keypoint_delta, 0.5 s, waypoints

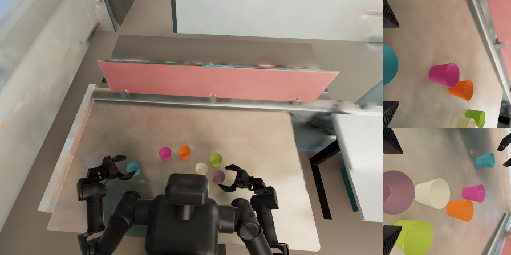R 186 1234 367, -74 59 32, 40 0 92, 108. L -354 1219 437, 65 58 49, 60 0 -80, 108. Camera 1341, 1 87 50, 100 -1 0

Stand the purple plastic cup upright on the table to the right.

R486530511506500516492500483 L500500500500500500500499500
